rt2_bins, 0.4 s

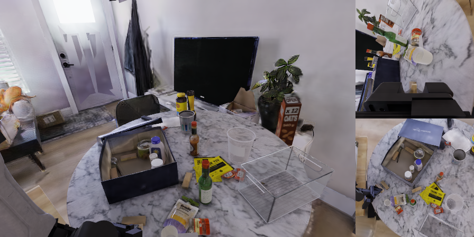R 268 -114 44, 83 -6 -55, -52 -43 -74, 12. Camera 131 -427 554, 67 58 -45, 63 -78 -6

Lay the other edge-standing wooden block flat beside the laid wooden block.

0 128 128 128 128 128 128 255
